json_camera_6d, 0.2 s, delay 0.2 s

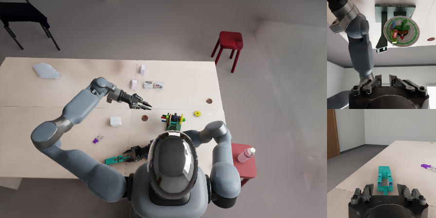R -254 317 1236, -94 32 9, -24 -84 49, 53. L -78 -7 1091, 89 37 28, 18 -84 51, 17. Camera 1247, 1 -52 -85
{"right": {"position": [-0.254, 0.317, 1.236], "rotation": [-0.236, -0.441, -0.866, -0.240, -0.837, 0.492], "gripper": 0.053}, "left": {"position": [-0.078, -0.007, 1.091], "rotation": [-0.426, 0.405, 0.809, 0.181, -0.838, 0.515], "gripper": 0.017}}

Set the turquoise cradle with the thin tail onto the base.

{"right": {"position": [-0.273, 0.324, 1.239], "rotation": [-0.235, -0.438, -0.868, -0.249, -0.835, 0.490], "gripper": 0.054}, "left": {"position": [-0.078, -0.007, 1.091], "rotation": [-0.425, 0.405, 0.810, 0.181, -0.838, 0.514], "gripper": 0.016}}
